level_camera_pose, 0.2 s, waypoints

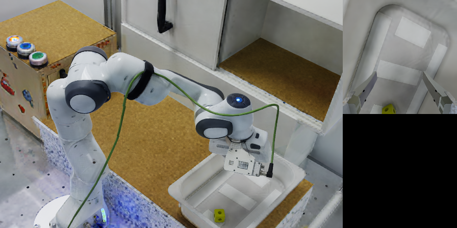R 295 1171 1077, 18 98 7, 92 -14 -36, 80. Camera 1279, 3 65 76, 100 -5 0
R574793519518598507592486464080

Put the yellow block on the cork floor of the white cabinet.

R571790514
